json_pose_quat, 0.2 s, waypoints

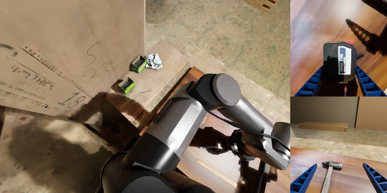R 432 -322 168, 92 24 -30, 25 -97 0, 101. L 334 -104 73, 12 -19 -97, -76 -65 3, 65. Camera 86 258 726, 23 18 -96, 64 -77 0
{"right": {"position": [0.432, -0.322, 0.168], "rotation": [0.078, -0.798, -0.102, -0.588], "gripper": 0.101}, "left": {"position": [0.334, -0.104, 0.073], "rotation": [0.063, 0.902, -0.416, 0.096], "gripper": 0.065}}

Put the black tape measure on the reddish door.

{"left": {"position": [0.335, -0.106, 0.068], "rotation": [0.064, 0.902, -0.416, 0.096], "gripper": 0.025}}
